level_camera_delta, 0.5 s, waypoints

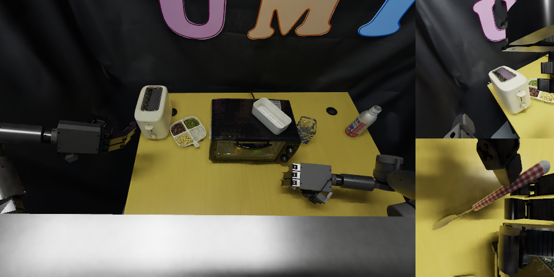R 362 804 270, 3 100 5, 75 1 -66, 0, tips -62 -89 112, -60 -96 120, -32 -95 99, -6 -90 64. L -376 561 404, -32 44 84, 94 6 32, 128, tips -62 48 147, -95 191 126, -74 219 119, -11 105 32. Base. Camera 861, 0 85 53, 100 0 0

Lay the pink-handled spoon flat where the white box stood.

R495526503498500502500t500500499i500500500m500499501r500500500 L501501500500500500500t500500500i500500500r500500500 B500500500
